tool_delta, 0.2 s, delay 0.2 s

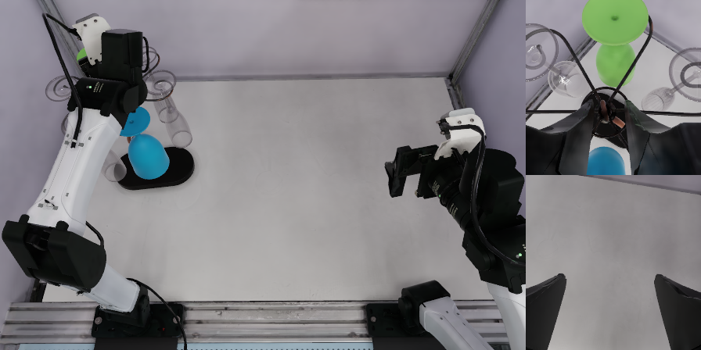R 261 617 397, -19 32 93, 98 -1 20, 90. L -327 613 591, -54 43 72, 80 -1 61, 29. Camera 958, -2 86 51, 100 3 0

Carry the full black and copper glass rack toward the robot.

R500500500 L498495503500502497499
